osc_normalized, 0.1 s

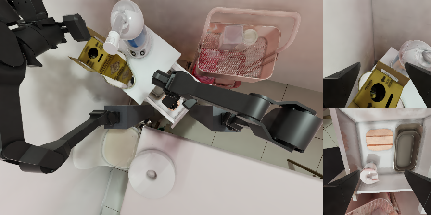R 134 -54 31, 0 1 -100, 69 72 0, 85. L 347 308 274, 75 -1 -67, -2 -100 0, 85. Camera 75 -37 615, -3 11 -99, 0 -99 -11

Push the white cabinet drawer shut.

[-0.053, -0.061, -0.018, 0.051, 0.010, -0.219, -1.00, 0.000, 0.000, 0.000, 0.000, 0.000, 0.000, -0.98]
